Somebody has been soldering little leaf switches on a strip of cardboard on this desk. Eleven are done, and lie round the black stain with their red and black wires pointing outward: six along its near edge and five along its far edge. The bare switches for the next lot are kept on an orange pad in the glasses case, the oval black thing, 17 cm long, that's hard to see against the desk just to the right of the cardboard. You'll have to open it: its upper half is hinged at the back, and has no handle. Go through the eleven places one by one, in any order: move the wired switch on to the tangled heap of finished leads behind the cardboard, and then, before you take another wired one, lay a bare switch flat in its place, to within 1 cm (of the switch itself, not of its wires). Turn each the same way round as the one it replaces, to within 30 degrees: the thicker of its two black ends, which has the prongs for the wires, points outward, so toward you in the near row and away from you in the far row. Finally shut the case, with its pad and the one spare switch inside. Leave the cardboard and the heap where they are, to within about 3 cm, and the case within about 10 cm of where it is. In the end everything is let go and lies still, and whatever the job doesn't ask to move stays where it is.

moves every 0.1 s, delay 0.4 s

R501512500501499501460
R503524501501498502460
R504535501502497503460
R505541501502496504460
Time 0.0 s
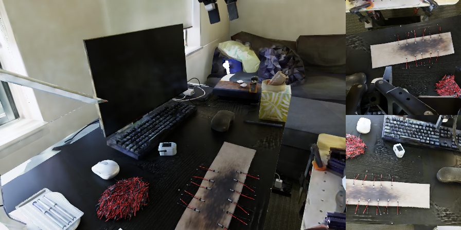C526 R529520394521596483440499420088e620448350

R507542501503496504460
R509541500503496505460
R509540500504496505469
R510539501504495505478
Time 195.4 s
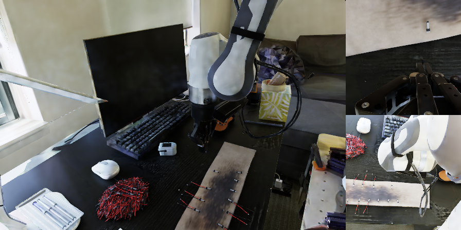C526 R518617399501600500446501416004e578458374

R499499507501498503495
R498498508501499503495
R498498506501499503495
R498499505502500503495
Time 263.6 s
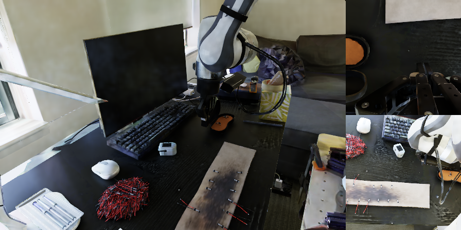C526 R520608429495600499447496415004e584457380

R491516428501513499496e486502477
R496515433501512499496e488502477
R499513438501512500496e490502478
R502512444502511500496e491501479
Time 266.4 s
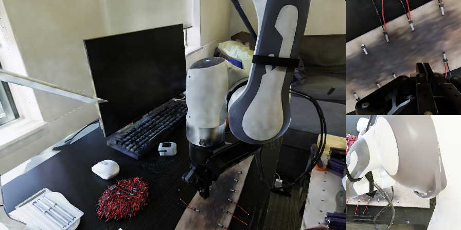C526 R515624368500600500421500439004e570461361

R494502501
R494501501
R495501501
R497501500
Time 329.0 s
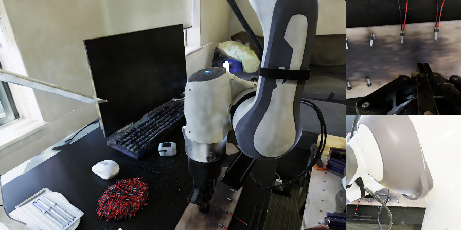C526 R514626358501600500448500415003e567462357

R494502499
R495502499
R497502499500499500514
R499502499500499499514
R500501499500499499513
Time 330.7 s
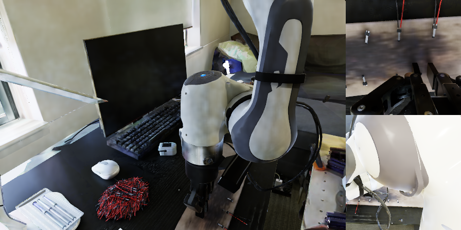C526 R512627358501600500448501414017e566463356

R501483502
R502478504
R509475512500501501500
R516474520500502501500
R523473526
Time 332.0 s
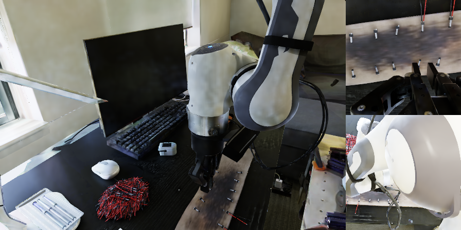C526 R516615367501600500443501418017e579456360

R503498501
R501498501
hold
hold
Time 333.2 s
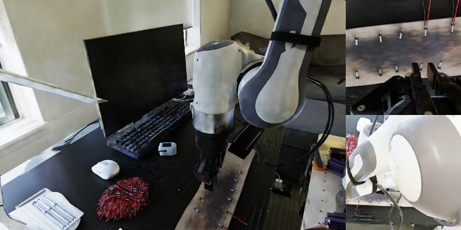C526 R518614367501600500445500416017e581455359

R515510485
R523513477
R527516473500499500500
R523517476
R518517481500500500500
R511521489
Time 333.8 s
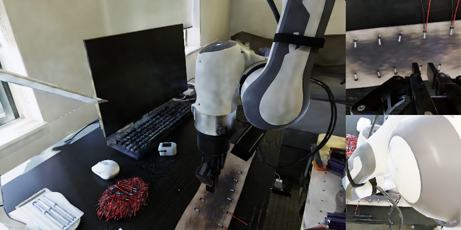C526 R521615365500600500447500415017e581455358

R505525494
R502525497
R501523497
R499518497
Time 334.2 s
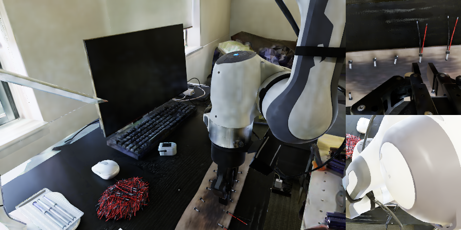C526 R527619359500600500449500414017e579456357

R496514497
R495510497
R494508497
R495507497
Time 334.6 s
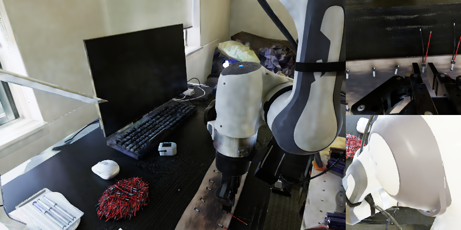C526 R529624359500600500449500414017e574458357

R495506497
R496506497
R496505497
R496505497
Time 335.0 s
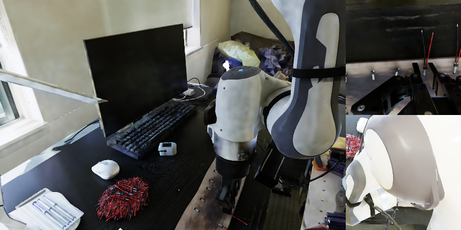C526 R529626359500600500449500414017e572459357

R497504497
R498502498500500499483
R500501499500500499483
R500500499500500500486
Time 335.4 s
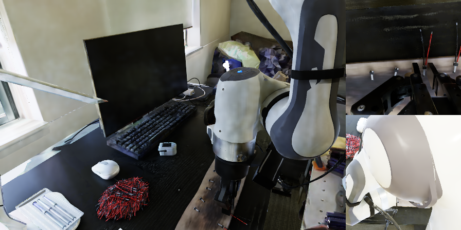C526 R528626359500600500448500415017e571460356

R501500499500500499495
hold
hold
hold
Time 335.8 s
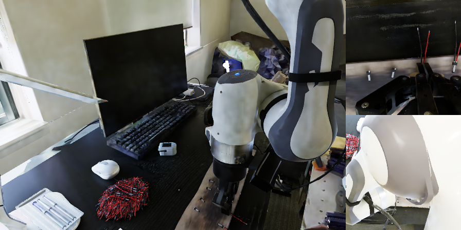C526 R527627358500600500447500415004e570461356

hold
hold
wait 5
R502497500
R502494500
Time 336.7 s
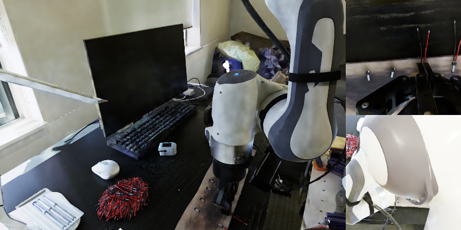C526 R527627358500600500447500415004e570461356

R502486500
R502478500
R498471501
R493466503
R494471503
R497478503
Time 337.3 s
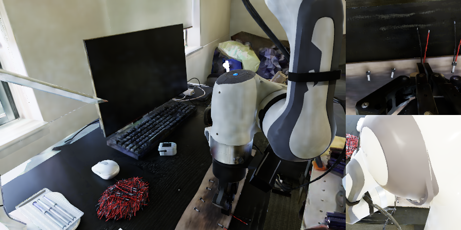C526 R527626358502600500447501415004e571460356

R501486503
R503491503
R504493503
R504493503
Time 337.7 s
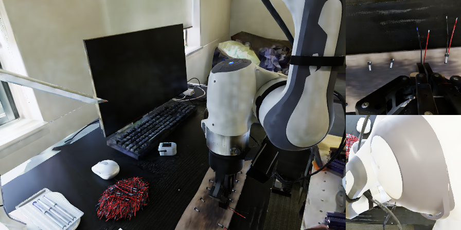C526 R525620358501600500447501415004e576457356

R504493503
R504494502
R504496501
R503498500
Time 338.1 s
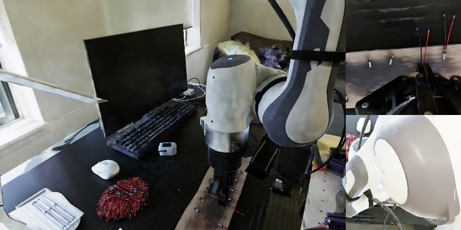C526 R525619358502600500447501415004e578456356

hold
hold
hold
R498501500
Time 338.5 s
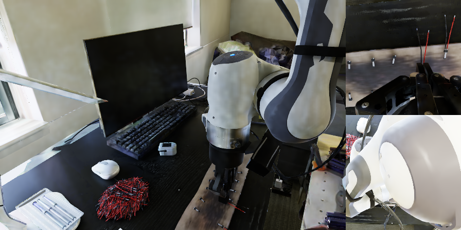C526 R526618359501600500446501416004e580455357

R498501500
R498501500
R498501500
R498501500
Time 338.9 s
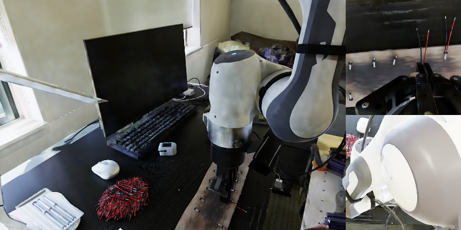C526 R526618359501600500447501415004e581455357

R498501500
R498501500
R486500503500499501496
R474498507
R464497510500498501496
R459498511500497500496
R457500511
R457502510500497500496
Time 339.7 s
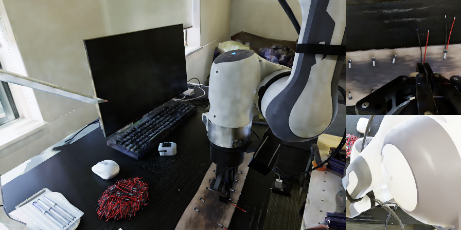C526 R524617359500600500448500415004e580455357

R457503510
R457504510500497500496
R457504510
R457504509500497499496
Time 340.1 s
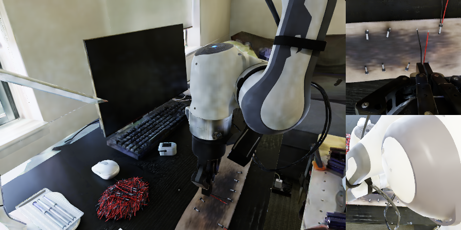C526 R512614363498600501451500413004e578456358

R456505509500497499496
R456507509500497499496
R456509509500497500496
R456511510
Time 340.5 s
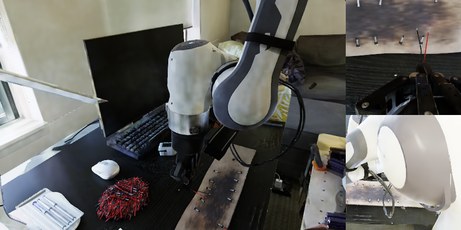C526 R500613367497600501453500412004e574458359

R456512510500497500496
R456512510500497499496
R455512509500497499496
R455512509501497499496
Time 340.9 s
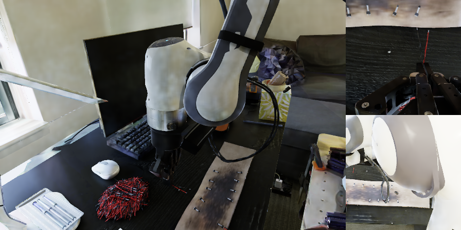C526 R488612370496600502456500410004e568462361

R454513509501497500496
R454515509501497500496
R456518510501496500496
R459519510501497499496
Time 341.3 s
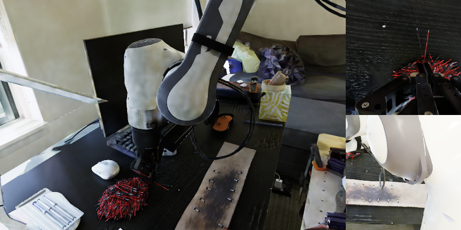C526 R476612373496600502458500409004e562466362

R467519508500497499496
R477519505
R486519502
R493517500
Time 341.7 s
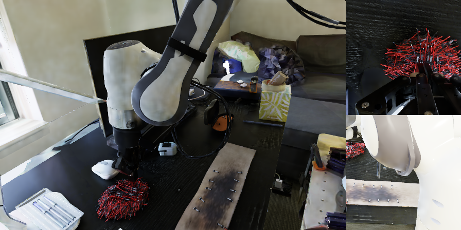C526 R465613376494600502461500408004e557472363

R496515498
R497512498501499499522
R497510498501499500522
R497509499501500500520
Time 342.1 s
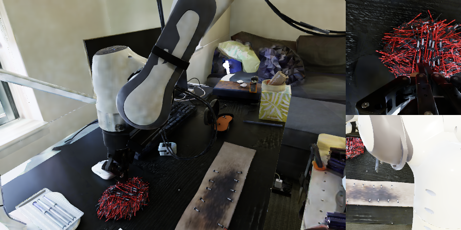C526 R460616378495600502462500408004e553476365

R497509499501500500511
R497504499
R497499499
R497490499
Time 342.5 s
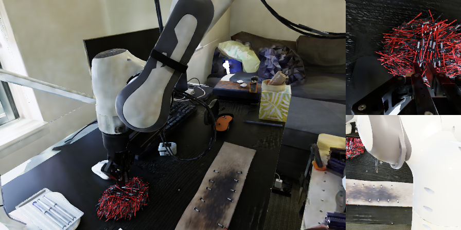C526 R460617378495600502462500407023e552477365

R498483499
R500484499
R503487498
R505491498
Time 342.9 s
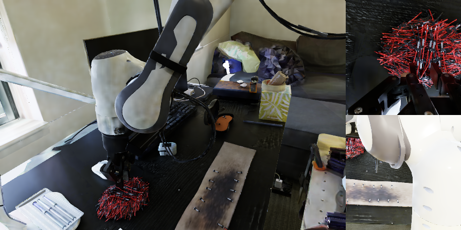C526 R459617378495600502462500407026e552477365

R505494498
R506496498
R506496498
R505496498
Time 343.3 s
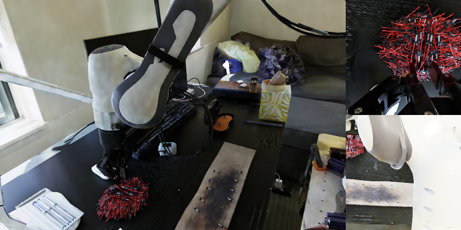C526 R457614378494600502462499407026e553476365

R505496499
R504498500
R504499501
R504500502
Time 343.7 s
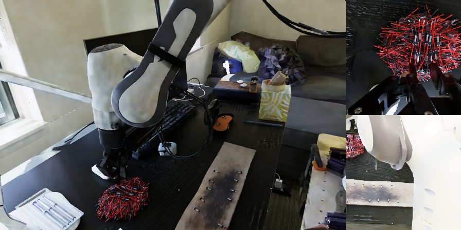C526 R458614377495600502463500407026e553476364

R502501502
hold
hold
hold
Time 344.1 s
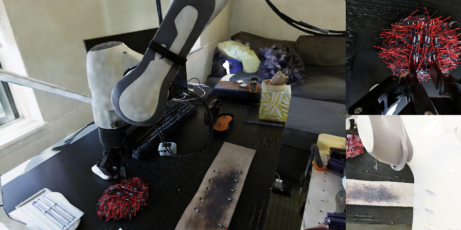C526 R459613377495600502463500407026e553475364

hold
hold
R501499508e501499504
R509496533e506495513
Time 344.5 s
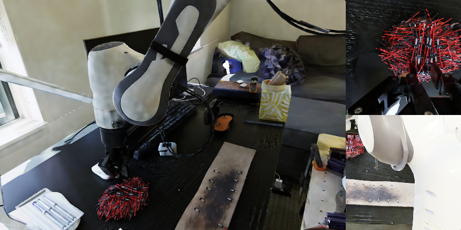C526 R459613377495600503462501407026e554474365

R522491568499502501500e514490526
R541486605499503502500e526484540
R564482635498504503500e538478550
R553485601498502503500e532481539
R568483603498502504500e540479537
R584482601499502505500e547477533
R606480608499503506500e556475532
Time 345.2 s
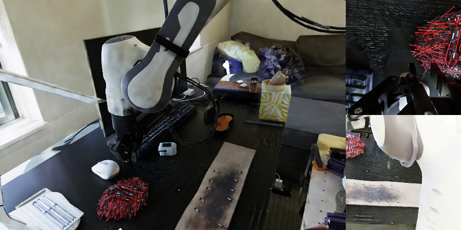C526 R468611403496600504458502409026e558472372

R584484579500502506500e545480522
R593483573501503505500e548480517
R593484560502502505500e547481510
R597485554502502505500e546482506
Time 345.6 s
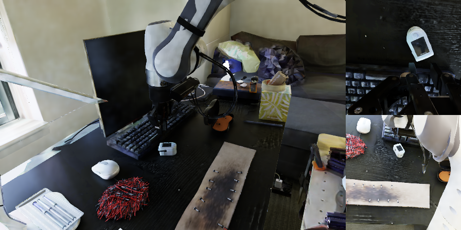C526 R493606439495600504453502412026e570467384

R590486545502502505500e542484503
R565489529502501505500e531488500
R531492513502499504500e518493498
R505495502501498504500
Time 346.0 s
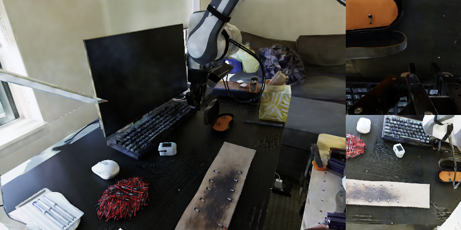C526 R524602463494600506448502415026e583461390

R492497498501497504500
R490498499501498504500
R493498502501498503500
R495498503501498503500
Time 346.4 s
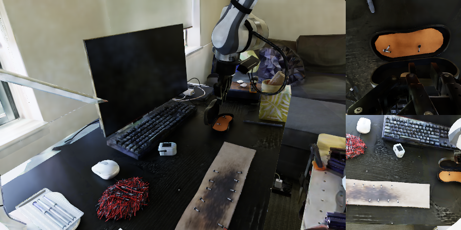C526 R543600470494600507445502416026e592458390

R496498503501498503500
R498499503
R499500502
hold
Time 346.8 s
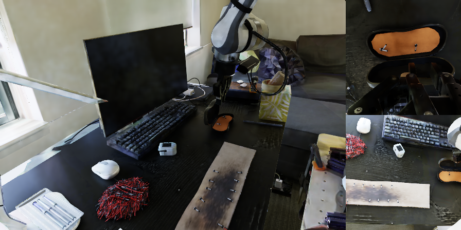C526 R541600469492599507446502416026e592458390

hold
hold
hold
hold
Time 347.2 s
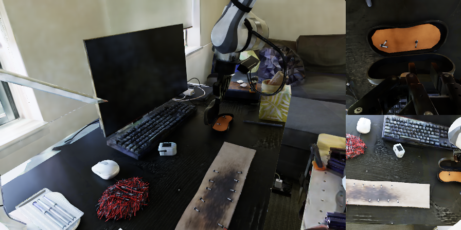C526 R541599470490599508447501415026e592458390

hold
R502513499499498497487
R504525498497496494487
R506537497495494491491
R506545498494492489500
R505545502494492488500
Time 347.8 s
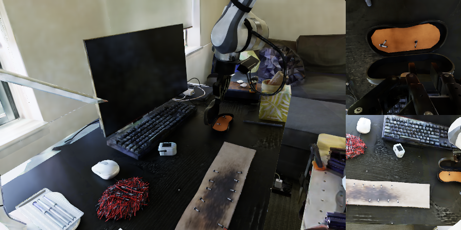C526 R541600470490599507448501415023e592459391

R503541506495492489500
R502535508495494489500
R502529509496496492500
R502523510498497493500
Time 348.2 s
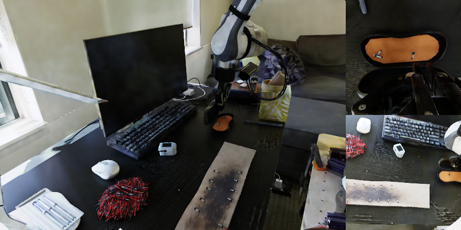C526 R542609466496600503453500412014e589462395

R502517510499498494500
R503514509499499495500
R502513508499499496500
R502511508500499496500
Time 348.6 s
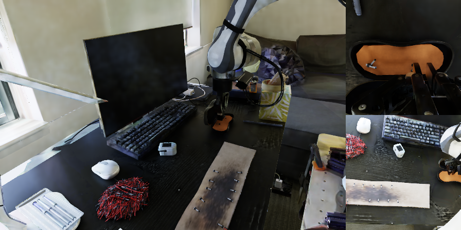C526 R542618466501600499457500410014e585467400

R502510508500499496500
R502510508500499496500
R502509509500499496500
R502509509500499497500
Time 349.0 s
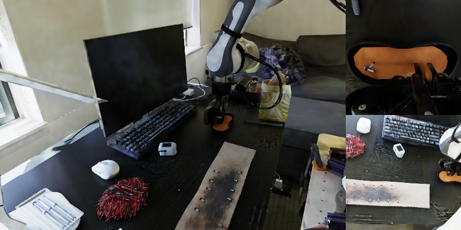C526 R542621466502600498458499409014e583469402

R502509509501499497500
R502508509501499497500
R501508509501499497500
R501508510501499497500
